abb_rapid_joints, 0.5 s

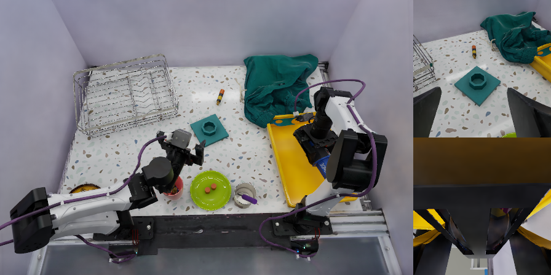R joints -11 95 70 -74 6 -30, 215 -382 102, -16 -8 -98, 34 -94 2, 69. L joints -65 56 25 30 -42 0, 235 66 228, 92 -39 -2, -39 -92 -1, 85. Camera -178 23 961, 49 -1 -87, -3 -100 0
T_ROB_R: MoveAbsJ [-11.4,94.7,70.4,-73.6,6.4,-30.4], vmax, fine, tool0;
T_ROB_R: g_MoveTo 68.5;
T_ROB_L: MoveAbsJ [-65.5,56.0,24.8,30.2,-42.3,0.0], vmax, fine, tool0;
T_ROB_L: g_MoveTo 85.3;

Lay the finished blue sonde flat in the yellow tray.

T_ROB_R: MoveAbsJ [-11.3,96.1,64.8,-63.9,6.3,-30.4], vmax, fine, tool0;
T_ROB_R: g_MoveTo 27.8;
T_ROB_L: g_MoveTo 86.0;
